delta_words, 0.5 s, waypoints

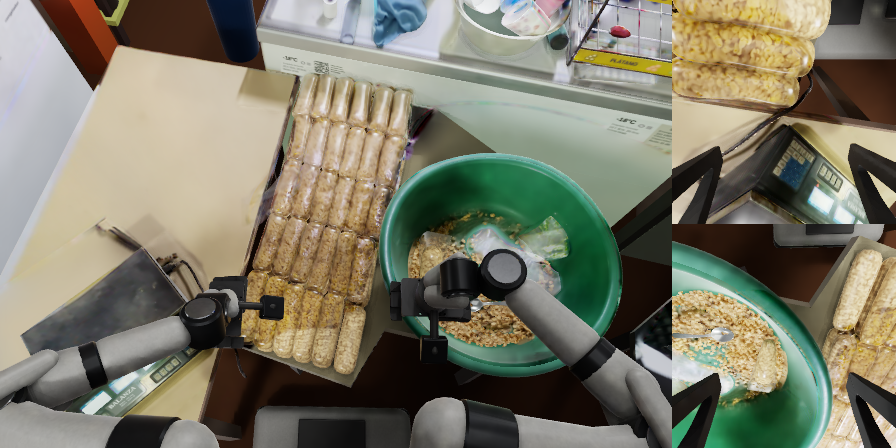R 149 955 244, 2 100 0, -100 2 4, 89. L -222 1041 251, -2 100 1, 0 1 -100, 89. Camera 1216, -1 92 40, 100 2 0

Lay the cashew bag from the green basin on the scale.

R right 55 up 37 near 5 cw 4 tipright 1
